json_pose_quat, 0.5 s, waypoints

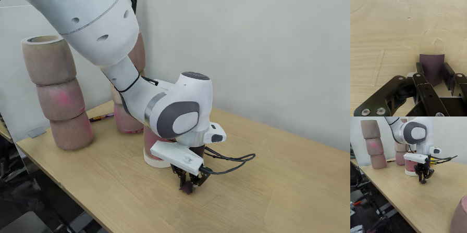R 482 -118 20, -8 -1 -100, -1 100 -1, 32. Camera 76 -368 556, 69 50 -52, 59 -81 0
{"arm": {"position": [0.482, -0.118, 0.020], "rotation": [0.040, 0.003, -0.999, 0.006], "gripper": 0.032}}

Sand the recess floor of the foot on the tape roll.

{"arm": {"position": [0.488, -0.114, 0.016], "rotation": [0.025, -0.002, -1.000, 0.001], "gripper": 0.000}}
